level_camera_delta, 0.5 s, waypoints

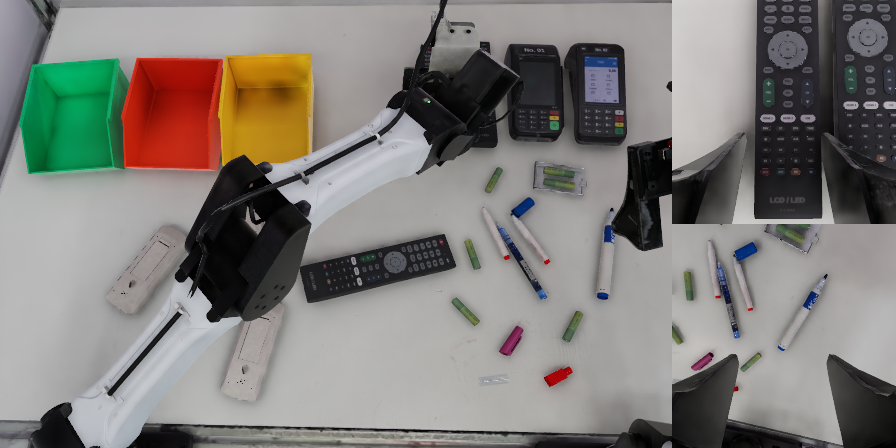R 323 528 250, -14 83 55, 97 0 24, 73. L 125 679 489, 5 62 78, 100 1 -7, 62. Camera 703, -3 91 42, 100 4 0

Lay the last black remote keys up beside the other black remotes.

R500500500500500500501 L498438495506498495499
